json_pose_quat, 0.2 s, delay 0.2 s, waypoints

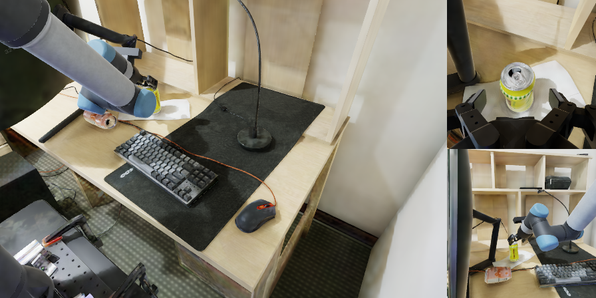R 652 330 138, 64 30 -71, 42 -91 0, 85. Camera 84 -448 615, 62 44 -65, 58 -81 0
{"arm": {"position": [0.652, 0.330, 0.138], "rotation": [0.082, -0.902, -0.200, -0.373], "gripper": 0.085}}

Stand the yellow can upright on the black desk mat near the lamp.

{"arm": {"position": [0.694, 0.352, 0.096], "rotation": [0.082, -0.902, -0.202, -0.373]}}
